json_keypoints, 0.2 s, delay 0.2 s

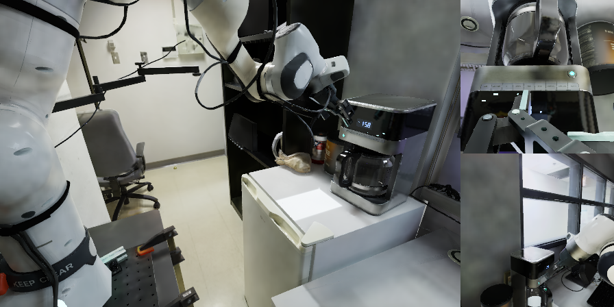R 775 126 311, 64 3 -77, -5 100 0, 85. Camera 185 -415 539, 34 85 -41, 92 -39 -5
{"arm": {"points": [698.1, 121.5, 403.3, 777.8, 73.3, 311.2, 772.1, 177.8, 311.2]}}

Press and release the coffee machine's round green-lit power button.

{"arm": {"points": [707.4, 130.9, 363.4, 785.7, 114.8, 271.4, 782.5, 158.1, 271.3]}}
